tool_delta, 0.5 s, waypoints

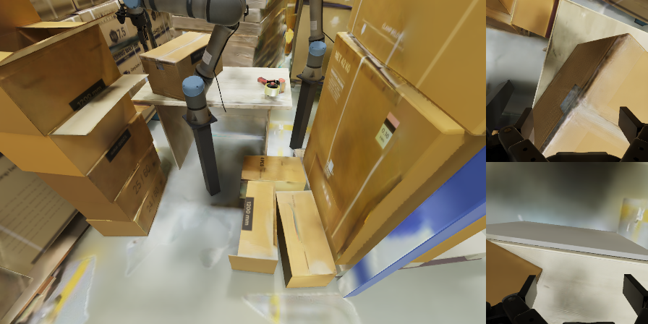R -46 422 1899, -11 99 3, 99 11 2, 88. L -555 400 1313, -8 97 22, -19 -23 95, 88. Camera 745, -1 72 69, 100 2 0

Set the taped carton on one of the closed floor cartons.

R483355548497475537500 L508481537507483422500
